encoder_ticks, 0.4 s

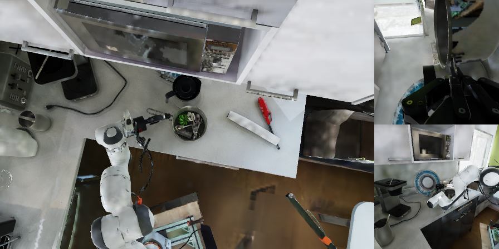R joints -7 29 6 -107 -89 96 50, 617 -275 117, 2 -99 -13, 8 13 -99, 5. Camera 375 -294 1467, 13 -4 -99, -29 -96 0
1966,2377,2118,828,1034,3135,2616,5

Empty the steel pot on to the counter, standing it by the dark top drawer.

1890,2190,2114,715,1088,3355,2611,0
